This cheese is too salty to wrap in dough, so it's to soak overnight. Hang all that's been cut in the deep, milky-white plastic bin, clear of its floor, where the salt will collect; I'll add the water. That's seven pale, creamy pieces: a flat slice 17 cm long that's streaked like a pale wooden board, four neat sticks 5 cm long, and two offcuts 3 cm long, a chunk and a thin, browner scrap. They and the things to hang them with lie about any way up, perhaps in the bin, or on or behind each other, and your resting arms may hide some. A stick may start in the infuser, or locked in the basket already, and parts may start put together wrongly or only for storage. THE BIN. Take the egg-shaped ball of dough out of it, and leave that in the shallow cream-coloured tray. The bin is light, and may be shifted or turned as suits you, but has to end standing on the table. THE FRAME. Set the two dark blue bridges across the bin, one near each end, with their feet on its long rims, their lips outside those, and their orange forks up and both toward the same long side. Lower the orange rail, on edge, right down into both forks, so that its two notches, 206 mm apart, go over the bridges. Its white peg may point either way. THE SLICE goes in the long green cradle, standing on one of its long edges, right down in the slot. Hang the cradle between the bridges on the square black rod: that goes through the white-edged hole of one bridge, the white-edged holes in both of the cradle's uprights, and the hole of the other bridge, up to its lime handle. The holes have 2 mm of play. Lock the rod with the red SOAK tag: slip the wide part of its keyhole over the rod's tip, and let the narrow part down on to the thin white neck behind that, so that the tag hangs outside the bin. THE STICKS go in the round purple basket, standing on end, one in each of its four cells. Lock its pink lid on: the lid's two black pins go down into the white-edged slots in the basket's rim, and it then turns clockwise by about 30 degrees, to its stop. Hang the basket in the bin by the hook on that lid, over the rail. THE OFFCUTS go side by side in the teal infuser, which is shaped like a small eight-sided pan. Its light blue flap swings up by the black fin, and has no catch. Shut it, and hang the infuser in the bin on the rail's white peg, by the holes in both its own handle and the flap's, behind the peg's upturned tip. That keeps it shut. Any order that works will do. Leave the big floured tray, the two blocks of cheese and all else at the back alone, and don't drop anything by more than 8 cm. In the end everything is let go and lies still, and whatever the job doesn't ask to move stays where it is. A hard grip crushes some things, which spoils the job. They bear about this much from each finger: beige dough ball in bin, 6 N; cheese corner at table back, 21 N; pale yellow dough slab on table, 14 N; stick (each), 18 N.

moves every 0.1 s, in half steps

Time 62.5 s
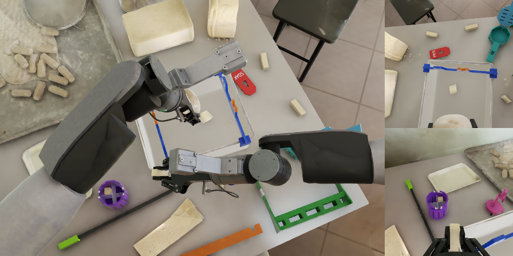C571 R479709293415552506505495600014e613652286 L497690328524592530544517412062e431641246

R429508471497502524500 Le498484501
R457510477498500514500 Le498482501
R456510481497502516500 L497498503
R441510481498504522500
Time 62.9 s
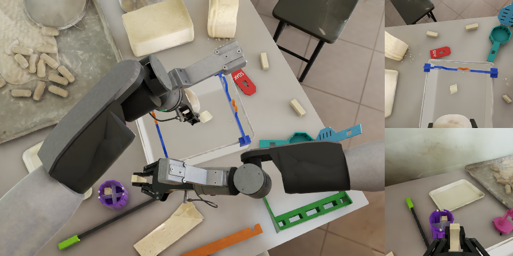C571 R466710289407537509508497600014e604661288 L497690328523592530544518412062e430639246

R435516473498502522500
R454512478498500514500
R463512483499500512500
R464508488501502513500
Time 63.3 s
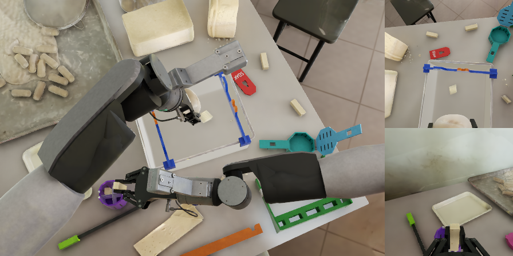C571 R457711286404527509509498600014e597668288 L497690328524592530544518412062e430639246

R467512486499502510500
R472508488497500510500 Le498484499
R478506489498500508500 Le498482499
R483506493500500506500 L493500502
